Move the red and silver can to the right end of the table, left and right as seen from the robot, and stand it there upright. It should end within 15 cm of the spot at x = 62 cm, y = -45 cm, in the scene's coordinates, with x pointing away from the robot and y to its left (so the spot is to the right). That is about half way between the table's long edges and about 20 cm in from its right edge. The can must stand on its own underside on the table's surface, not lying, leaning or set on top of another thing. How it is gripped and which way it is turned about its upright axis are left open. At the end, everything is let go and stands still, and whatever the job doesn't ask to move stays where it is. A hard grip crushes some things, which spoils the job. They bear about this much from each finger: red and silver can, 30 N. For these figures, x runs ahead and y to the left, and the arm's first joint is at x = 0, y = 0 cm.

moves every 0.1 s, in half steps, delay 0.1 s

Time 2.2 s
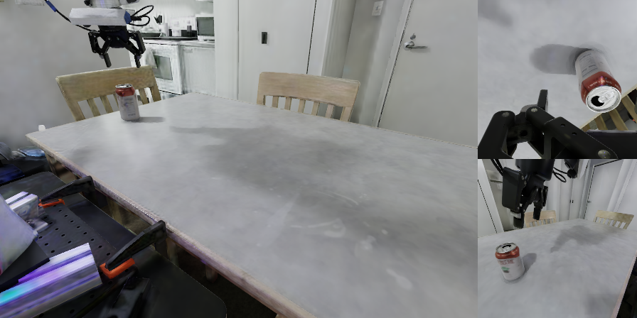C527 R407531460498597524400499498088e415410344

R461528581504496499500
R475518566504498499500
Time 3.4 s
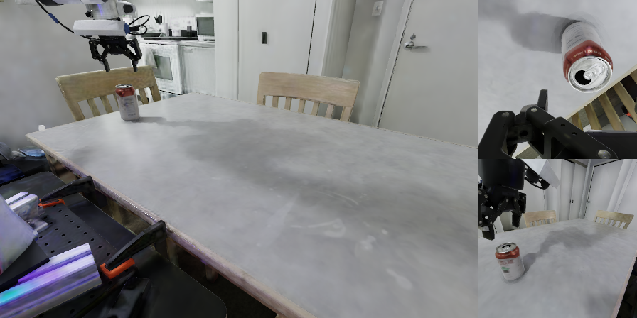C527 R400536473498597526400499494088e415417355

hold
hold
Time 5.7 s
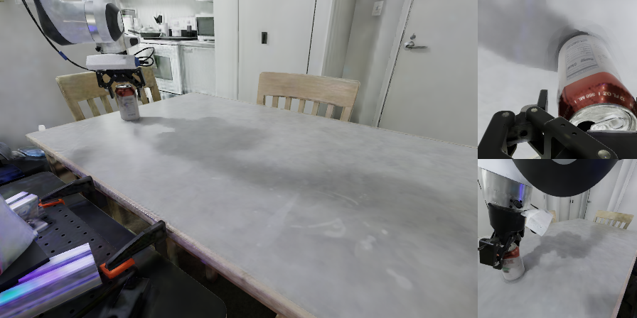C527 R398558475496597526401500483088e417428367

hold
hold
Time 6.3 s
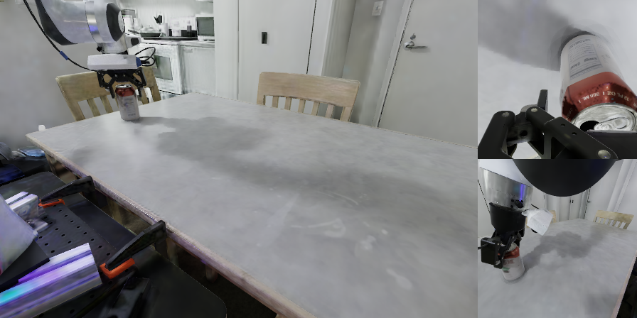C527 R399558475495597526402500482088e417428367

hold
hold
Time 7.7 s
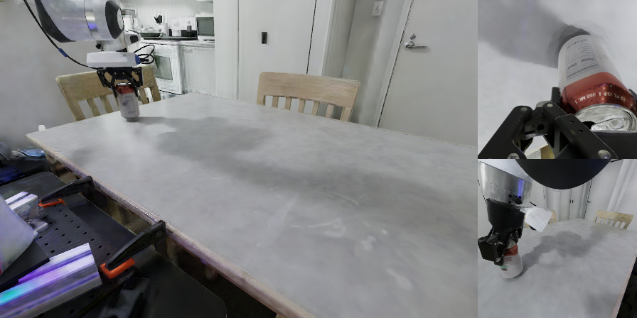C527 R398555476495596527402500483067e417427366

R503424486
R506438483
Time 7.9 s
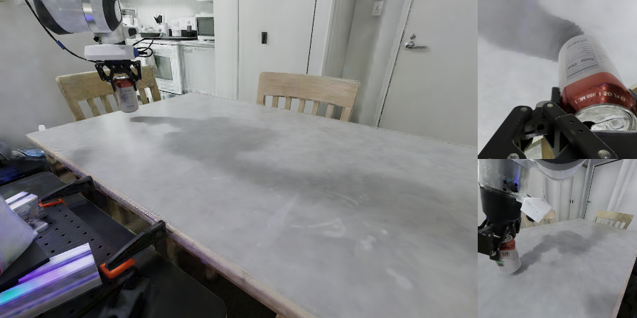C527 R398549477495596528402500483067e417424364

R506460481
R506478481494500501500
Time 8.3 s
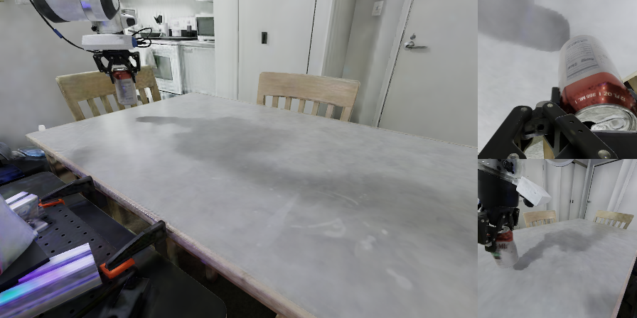C527 R398544477495596528402500483067e417422361

R504492482
R504492482
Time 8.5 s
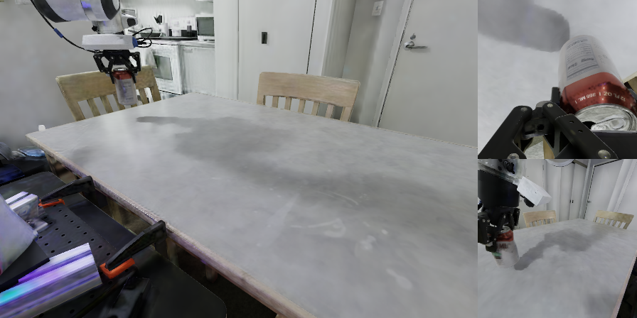C527 R398544477495596527402500483067e417422361

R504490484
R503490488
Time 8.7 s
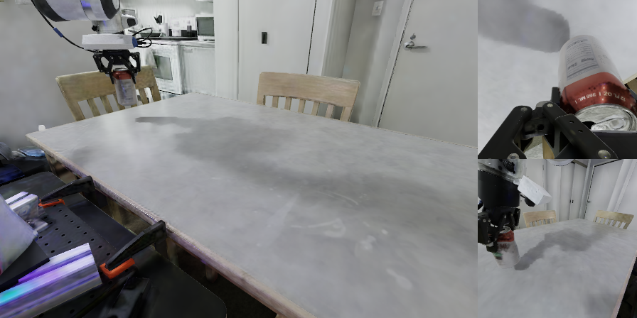C527 R398544476495596526402499483067e417422361

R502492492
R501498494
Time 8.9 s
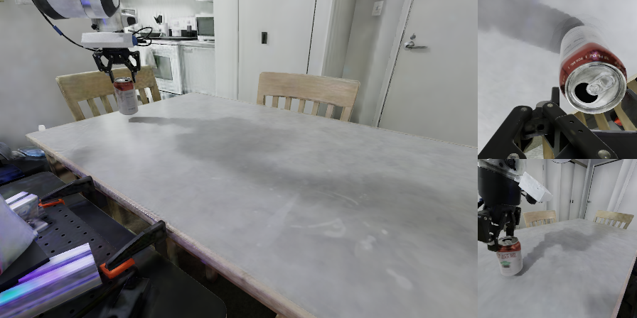C527 R399543476495597525402499483067e417421360

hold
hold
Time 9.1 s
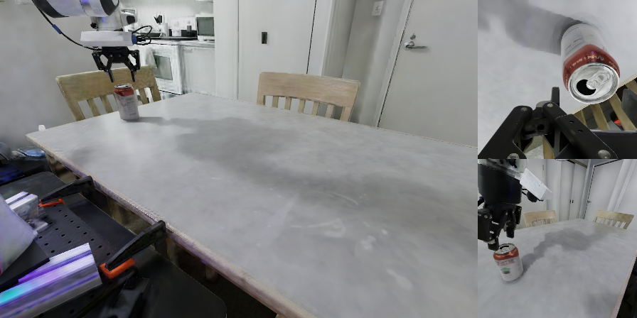C527 R399543475495597525402500483067e417421360

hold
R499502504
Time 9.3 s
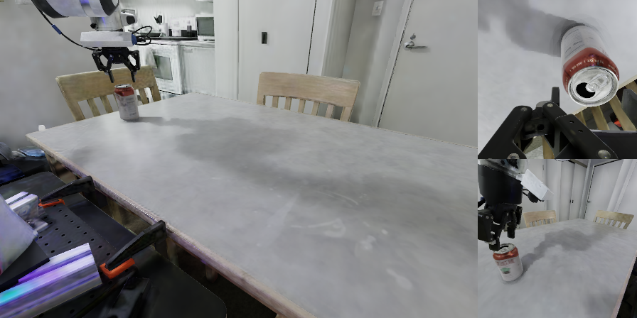C527 R399543475495597525402500483067e417420359

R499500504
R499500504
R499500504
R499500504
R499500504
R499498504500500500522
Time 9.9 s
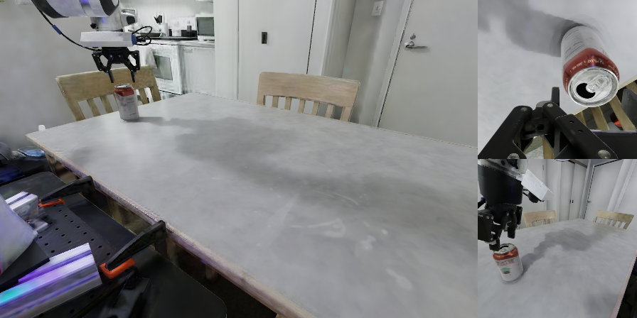C527 R399543474495597525402500483067e417420359

R499494504500500500522
R499492504500500500519
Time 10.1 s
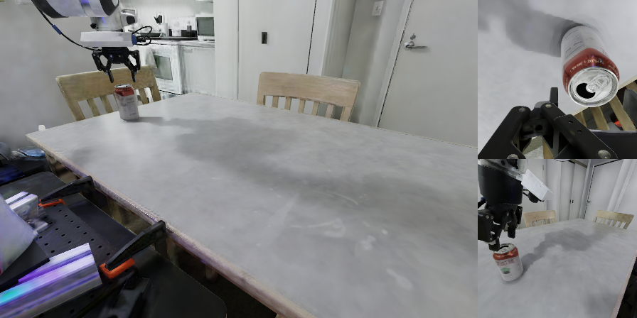C527 R399543474495597525402500483074e417420359

R499488504500500500510
R497504505500510500500
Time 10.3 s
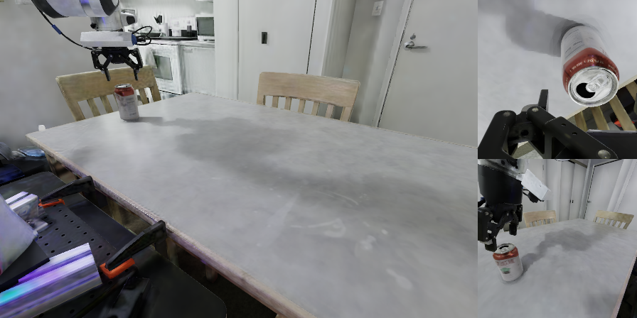C527 R399543475495597525402500483088e417420359

R494522507500520500500
R495544505500538500500
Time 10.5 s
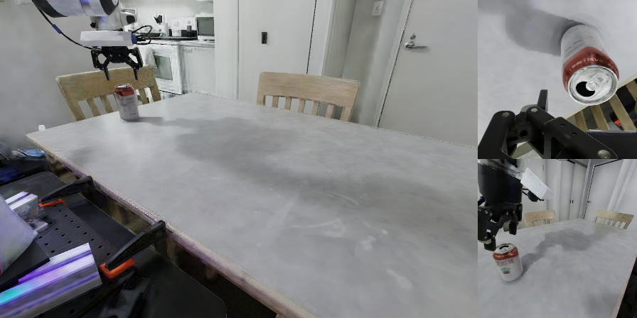C527 R399542475495597525401499484088e417420359

R494564507500552498500
R496574507503550497500
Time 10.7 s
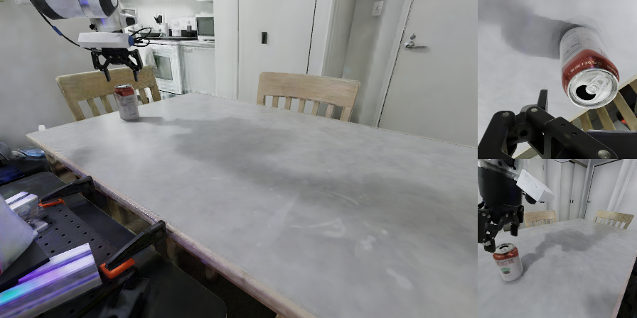C527 R399544474497597525400498493088e415421360

R498576510503544497500
R501564513503528497500
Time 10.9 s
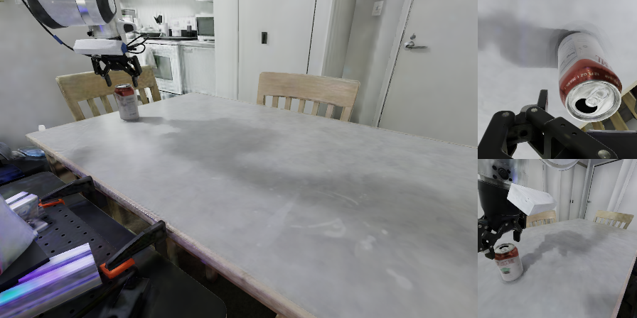C527 R398549474499597524400498505088e412423362

R505550515503518497500
R508530518503510495500
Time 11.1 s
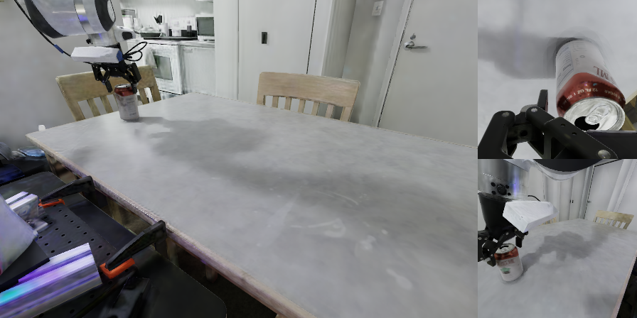C527 R397555473501597524401498512088e411425364

R508518520503506495500
R504510517503504495500
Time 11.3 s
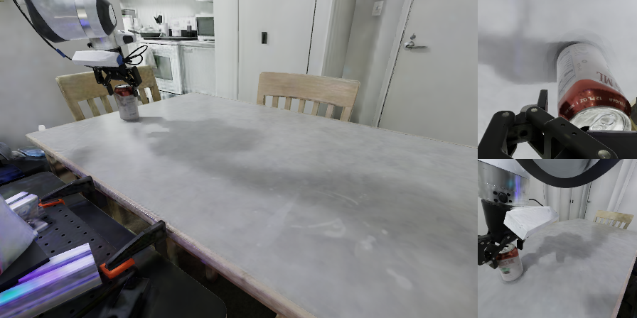C527 R398556473501597524401498513088e411426365

R502508517503504495500
R503508515503504495500
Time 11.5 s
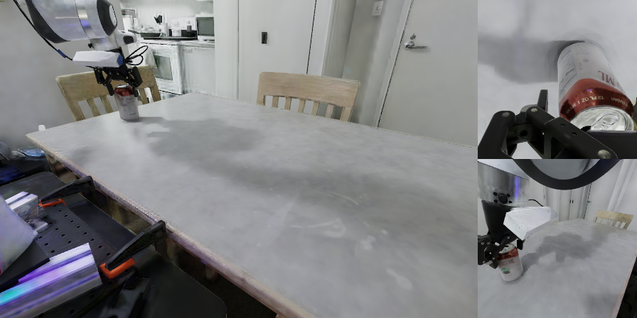C527 R398556473501597524401498513088e410426365

R503508515503504495500
R501508513503504497500
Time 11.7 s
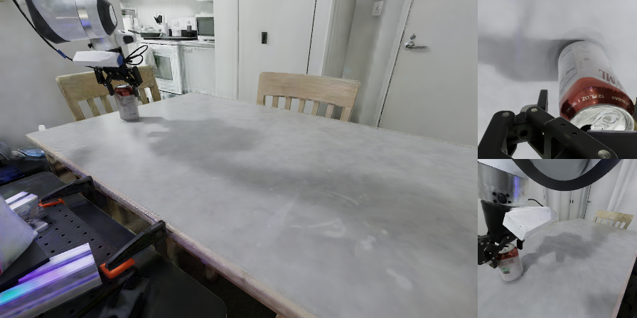C527 R398556474502597524401499513088e410426366

R500508510
R501504506
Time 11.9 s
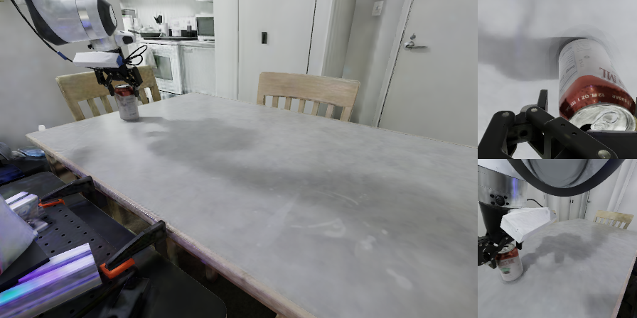C527 R398557475503597525401500514088e410427366

hold
hold
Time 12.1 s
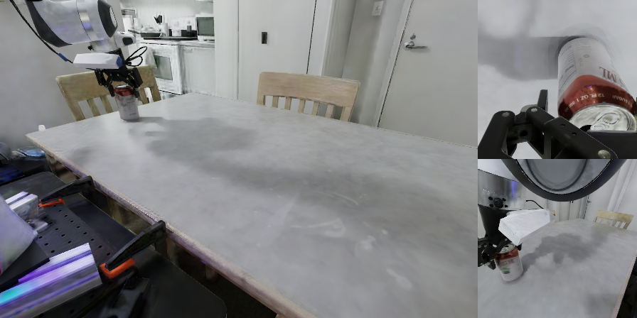C527 R398557475504597525401500515088e409427367

hold
hold
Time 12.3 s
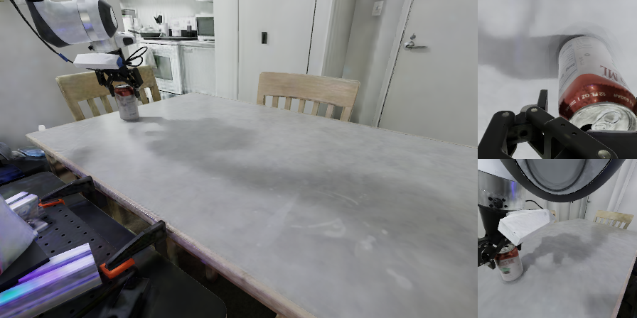C527 R398557476504597525401500515088e409427367

hold
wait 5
R499498496500500500478
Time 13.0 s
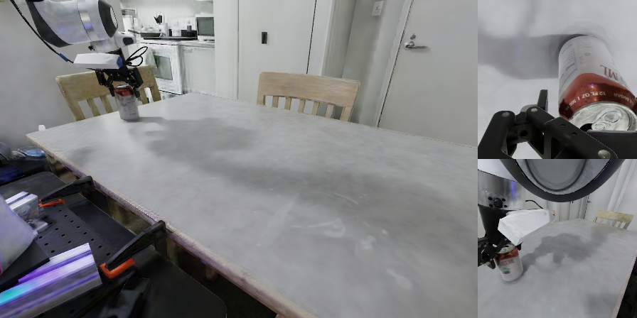C527 R398557476504597525401500515088e409427367

R498500498500500500478
R499498496500500500481
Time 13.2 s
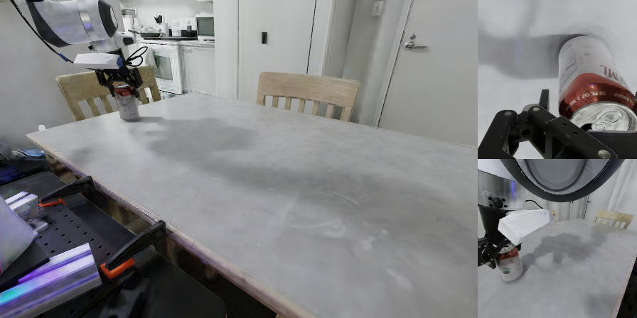C527 R398557476504597525401500515076e409427367

R499498496500500500491
R499488496
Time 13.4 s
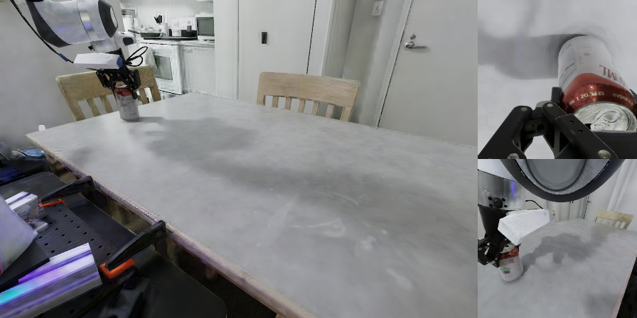C527 R398557476504597526401500515067e409427367

R499478496
R499460496
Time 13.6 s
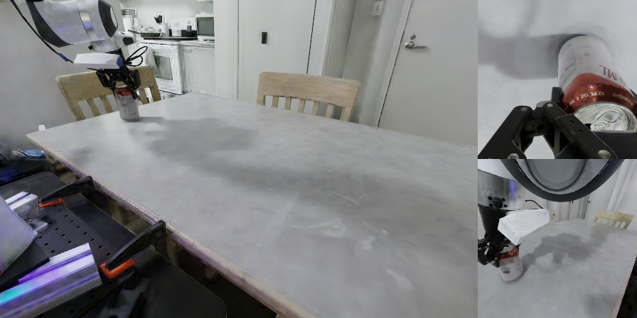C527 R398557476504597526401500515067e409427367

R499444494
R500432490
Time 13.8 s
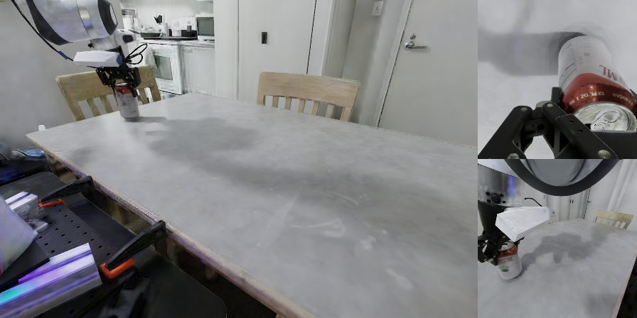C527 R398555477504596527401500515067e409426366

R499426485
R500436484
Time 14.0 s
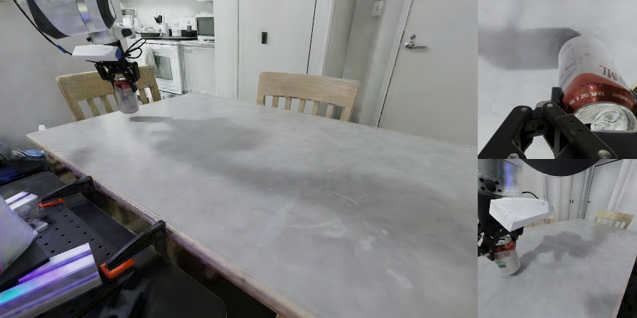C527 R398550478504596528401500515067e409424364

R500450482
R501472480493500503500
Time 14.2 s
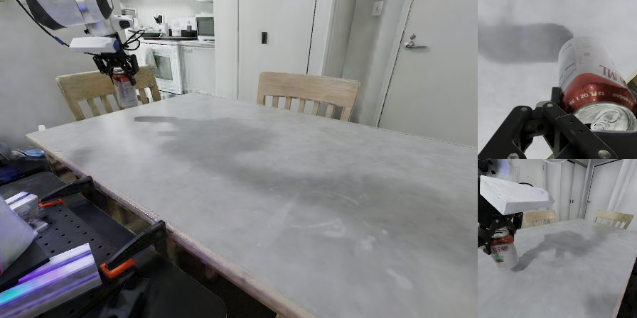C527 R398545478505596528401501515067e409422362

R501488480493500505500
R498498481495500505500
